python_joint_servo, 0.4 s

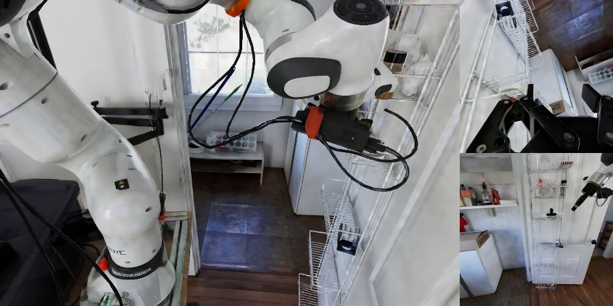R joints 28 -25 -18 -145 26 141 -57, 477 150 334, 29 46 -84, -79 61 6, 71. Camera 181 -379 631, 6 84 -53, 100 -7 1
arm.servo_j([0.488, -0.441, -0.306, -2.528, 0.450, 2.456, -0.999])
arm.gripper.move(0.071)

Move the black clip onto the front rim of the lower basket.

arm.servo_j([0.760, -0.403, -0.626, -2.495, 0.916, 2.472, -1.625])
